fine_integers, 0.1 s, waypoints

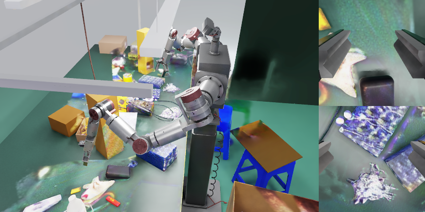R 315 -462 197, 30 2 -95, 62 -76 18, 83. L 579 450 132, 29 -8 -95, 5 -99 10, 51. Camera 62 1369 1151, 11 -82 -56, -99 -14 0
31475,-46240,19742,28363,10431,4486,8260,57936,45021,13214,30192,966,4473,5080

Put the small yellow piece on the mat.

31481,-46256,19742,28361,10423,4486,8260,59506,47715,10718,30543,3454,5070,5078
